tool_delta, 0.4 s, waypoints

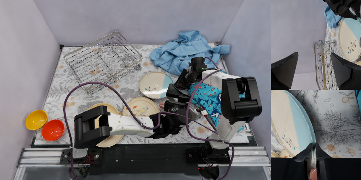R 209 805 508, -41 81 40, 77 55 -32, 6. L 151 642 376, 33 15 93, 5 98 -18, 70. Camera 849, -2 86 52, 100 2 0

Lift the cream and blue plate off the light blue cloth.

R526463471514509494494 L501500500500500499500
